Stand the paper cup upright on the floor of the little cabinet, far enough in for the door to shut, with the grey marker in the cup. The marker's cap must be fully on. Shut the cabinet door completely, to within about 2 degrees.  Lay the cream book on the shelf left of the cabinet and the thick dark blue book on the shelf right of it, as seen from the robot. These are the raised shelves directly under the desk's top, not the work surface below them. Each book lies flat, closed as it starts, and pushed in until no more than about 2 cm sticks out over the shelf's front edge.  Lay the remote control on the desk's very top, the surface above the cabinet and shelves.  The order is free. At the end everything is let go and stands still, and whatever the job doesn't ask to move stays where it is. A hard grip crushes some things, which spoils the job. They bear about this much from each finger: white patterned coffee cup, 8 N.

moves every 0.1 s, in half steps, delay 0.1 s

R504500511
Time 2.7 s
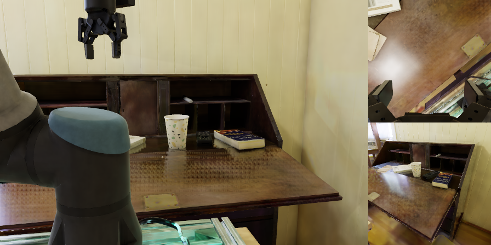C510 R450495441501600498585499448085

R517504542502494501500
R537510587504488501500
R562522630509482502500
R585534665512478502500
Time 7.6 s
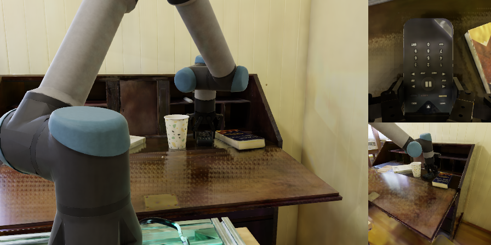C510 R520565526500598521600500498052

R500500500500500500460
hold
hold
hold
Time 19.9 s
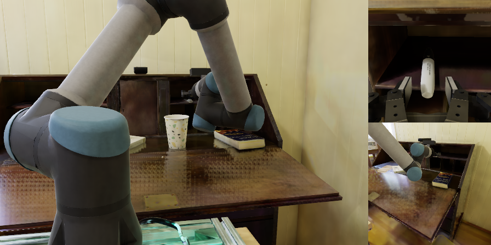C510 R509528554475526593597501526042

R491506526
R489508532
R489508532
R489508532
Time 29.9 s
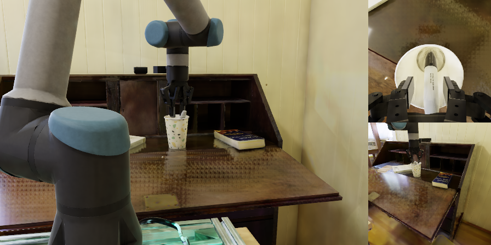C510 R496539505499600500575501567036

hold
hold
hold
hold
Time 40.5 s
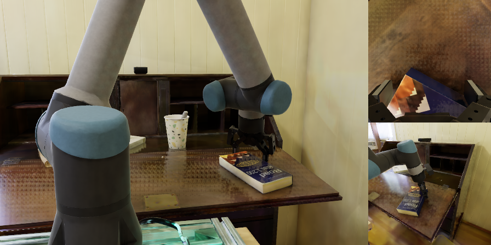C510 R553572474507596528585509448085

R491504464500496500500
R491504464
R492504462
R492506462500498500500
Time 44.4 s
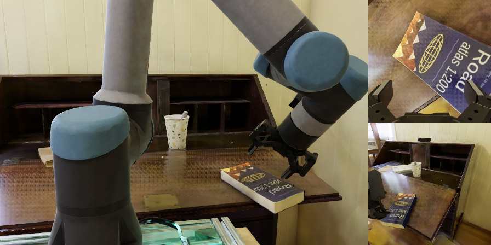C510 R549557419468572562578557474085

R502488450550520505500
R508486455544524500500
R512484460538524497500
R511486468531522497500
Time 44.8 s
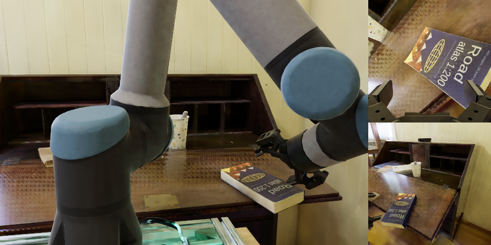C510 R551554409477549584574565482085

R509488476524518496500
R504494485515510497500
R499498494507506501500
R496502499
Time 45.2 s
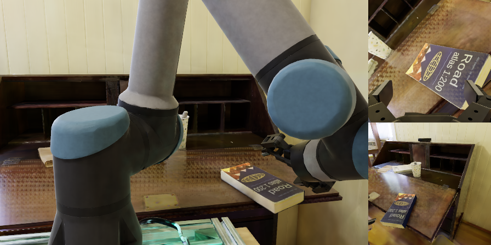C510 R553552405487538592574565484085

R496502502
R496502502
R496502502
R496502502
R497502503
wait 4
R500510500506502512500
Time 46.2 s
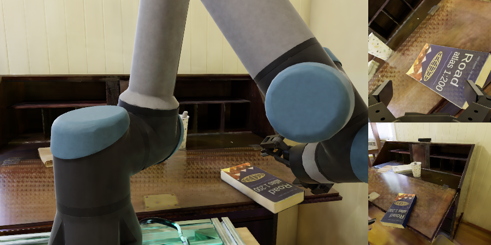C510 R553552405487537592574566484085

R500522500511504524500
R501522498511504524500
R504522498511504524500
R507522495513504526500
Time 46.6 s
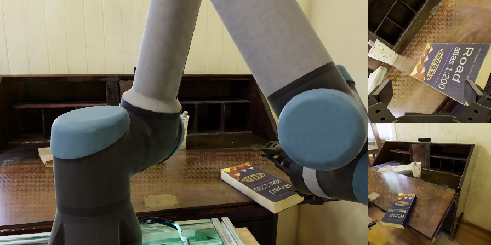C510 R552556405484530594564575487085

R507520495510504523500
R508520494510504523500
R508522496510504526500
R508522496510504523500
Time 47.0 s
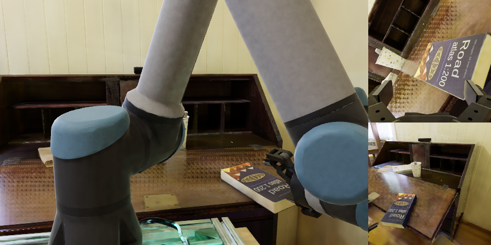C510 R552560405482521596552585491085

R508522496510504523500
R509524495511506524500
R508520494510504523500
R508520494510504523500
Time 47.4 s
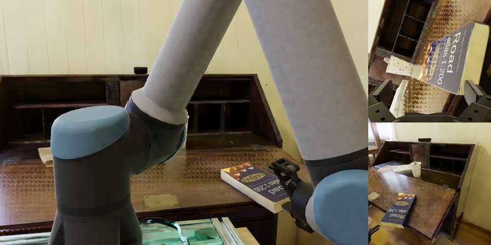C510 R552564405482511598536593496085

R508524494510504526500
R508524496510504523500
R508522496510506523500
R509524495513506526500
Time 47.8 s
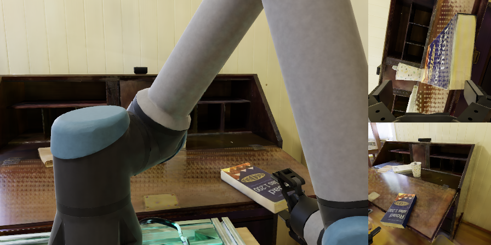C510 R553568405483503599522598501085

R509522495510504523500
R509524495510504523500
R508524496511504524500
R507524495510504523500
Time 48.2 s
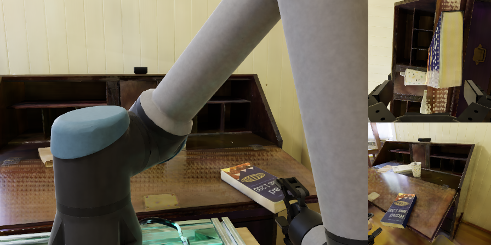C510 R553572405486493599507599508085

R505514507506502512500
R503508518
R502508530
R500508531
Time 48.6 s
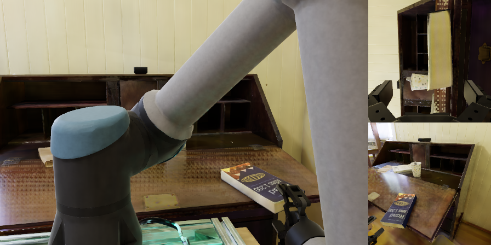C510 R553574407489489599499599511085

R500508531500500503500
R498508532
R497508529
R499506517
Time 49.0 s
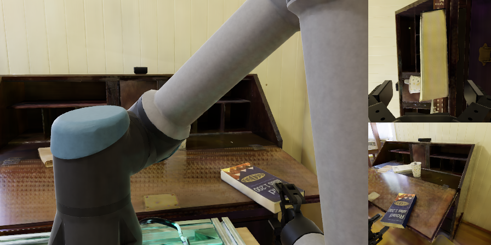C510 R553576412489488599497599511085

R501504508
hold
hold
R501500498500500500460
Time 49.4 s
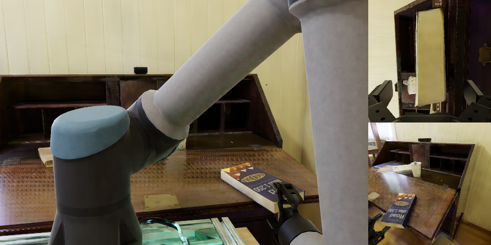C510 R553576414489488599497599512085

R501500498500500500460
R501500498500500500460
R500500500500500500460
R501500498500500500460
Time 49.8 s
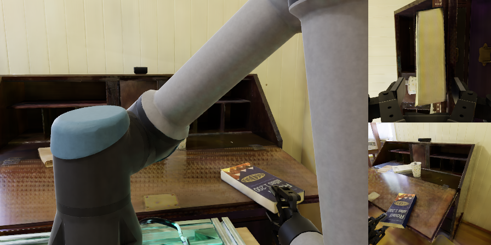C510 R553576414489488599497599512049

R501500498500500500460
R500500500500500500470
R500500500500500500472
R500500500500500500472
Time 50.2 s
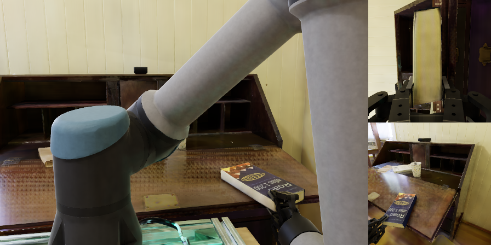C510 R553576414489488599497599512028

R500500500500500500472
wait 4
R500456503
R499412507
R497378516496500499490
R494380523491500498490
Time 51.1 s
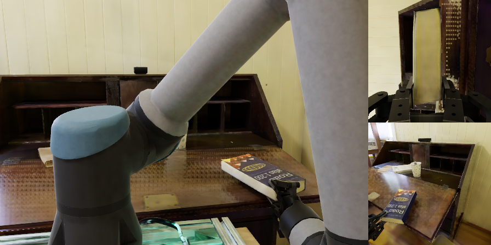C510 R553567415489488599497599511028

R493380528490500497490
R492380529491500498490
R492380529491500498490
R492380529491500498490
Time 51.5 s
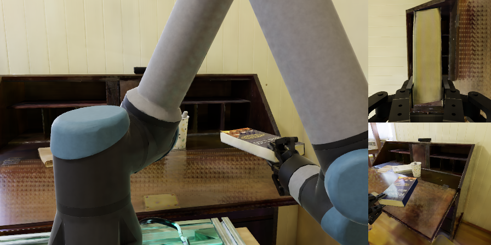C510 R552546419489494599499600506028

R492380529491500498490
R492380529493500499490
R495422519
R497464507
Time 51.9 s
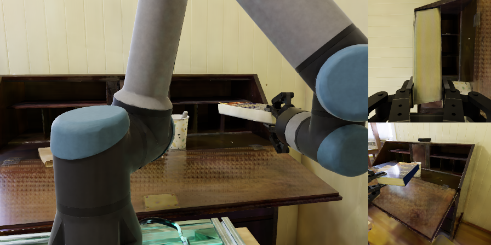C510 R551525424489499599499600501028

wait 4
R502500504
R507500516
R516498531500504500490
R526498550
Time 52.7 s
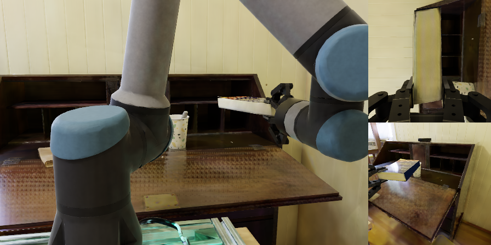C510 R551523426489500599499600500028

R534498566498508499490
R539498586498508499490
R540496600500510500490
R540496615500508500490
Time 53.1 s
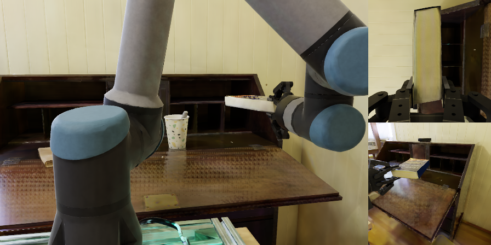C510 R557522438494500600500600500028

R536496627500510500490
R529496642500512500490
R521498651501512498490
R512498659500512500490
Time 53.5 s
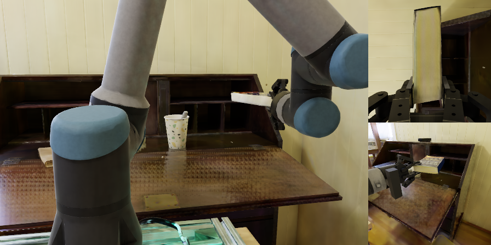C510 R563522462501500600499600500028

R498500664498512499490
R486498666500514500490
R473500666501514498490
R460500663501514498490
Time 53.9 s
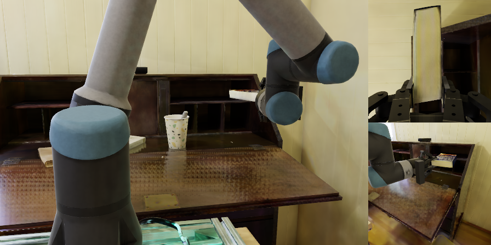C510 R562522491509500600499600500028

R447500658500512500490
R433500649500512500490
R425500637500512500490
R419502625498512499490
